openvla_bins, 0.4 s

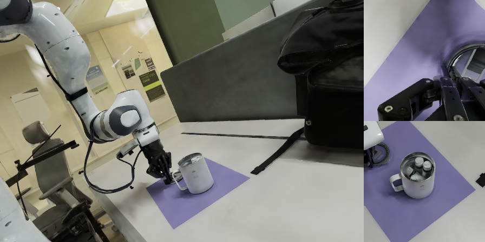R -51 214 834, 39 90 20, 44 -37 81, 9. Camera 364, -38 -90 -20

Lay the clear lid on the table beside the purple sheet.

106 113 150 119 107 124 0
